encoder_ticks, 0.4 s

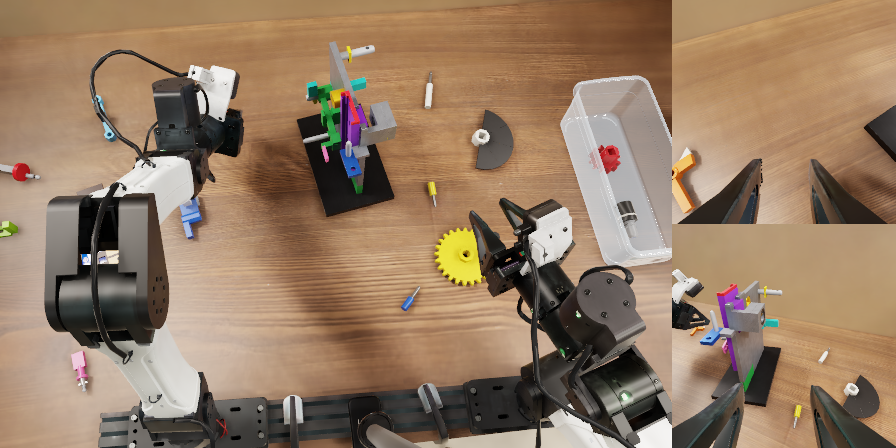R joints 20 8 18 -18 -1 -1, 216 -167 241, 93 35 -14, 35 -94 0, 42. L joints -2 108 59 11 13 13, 490 191 95, 75 -26 -61, -35 -94 -3, 30. Camera -41 47 891, 37 -2 -93, -8 -100 -1
2271,2141,2252,1848,2038,2042,42,2022,3276,2716,2170,2196,2197,30

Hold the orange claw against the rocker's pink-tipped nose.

2271,2141,2252,1848,2038,2042,42,1998,3311,2699,2197,1954,2041,32
